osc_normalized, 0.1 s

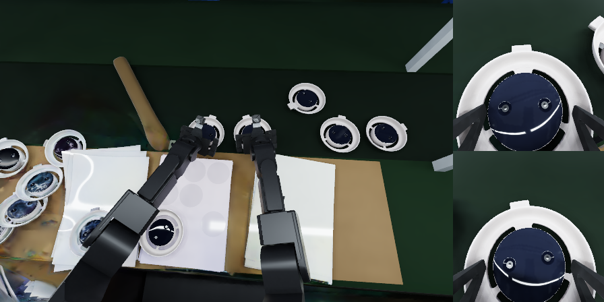R 673 -183 23, 69 14 -71, 19 -98 0, 99. L 663 3 20, 67 -26 -70, -36 -93 0, 99. Camera 304 -127 816, 35 5 -93, 6 -100 -3

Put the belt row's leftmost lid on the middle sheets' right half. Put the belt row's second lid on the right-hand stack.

[0.017, 0.001, -0.013, 0.000, 0.000, 0.000, -1.00, 0.014, -0.007, -0.008, 0.000, 0.000, 0.000, -1.00]
